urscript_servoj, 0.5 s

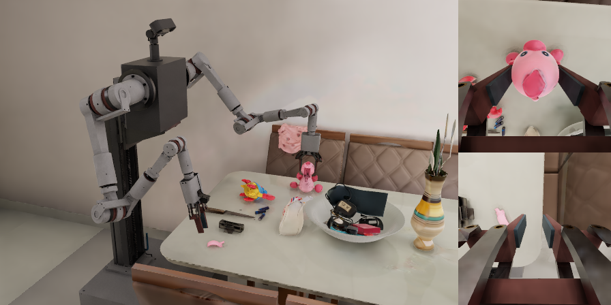R joints 113 -70 -82 -117 22 127 1, 384 -412 141, 24 -1 -97, 0 -100 1, 27. L joints -132 -95 112 -67 -8 111 -116, 628 309 114, -4 8 -100, 100 7 -3, 64. Camera 944 -1678 926, -32 88 -34, 94 34 0
servoj([1.9677, -1.2303, -1.4265, -2.0456, 0.3770, 2.2154, 0.0242]) # right
rq_move(166) # right
servoj([-2.3002, -1.6627, 1.9578, -1.1702, -0.1372, 1.9447, -2.0327]) # left
rq_move(48) # left

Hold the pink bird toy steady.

servoj([2.0158, -1.2302, -1.4553, -2.0542, 0.3881, 2.2621, 0.0598]) # right
rq_move(167) # right
servoj([-2.3120, -1.6467, 1.9792, -1.2029, -0.1716, 1.9733, -2.0521]) # left
rq_move(183) # left
